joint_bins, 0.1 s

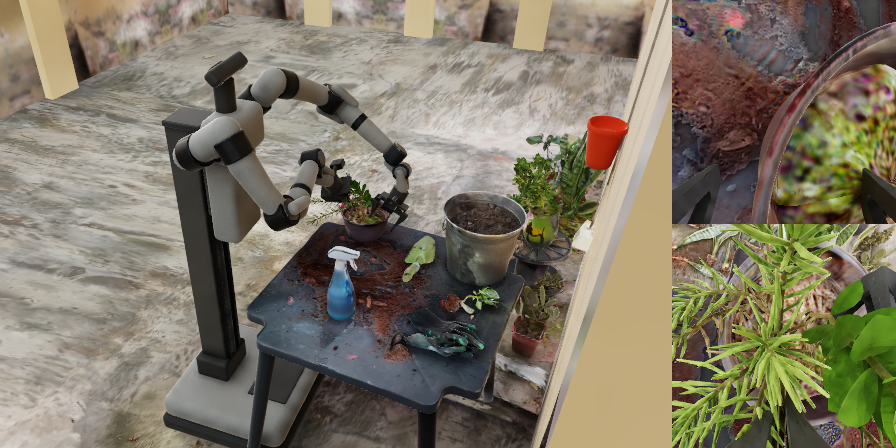R joints -33 -3 -85 -106 12 73 1, 268 237 168, 29 47 -83, 93 5 36, 5. L joints -44 52 -60 -71 5 -2 -78, 382 279 80, -38 -31 -87, -92 11 36, 81. Camera 807 -1468 1299, -26 78 -56, 95 32 0

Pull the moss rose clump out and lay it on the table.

127 130 129 119 131 135 130 5 128 128 128 128 128 128 128 227
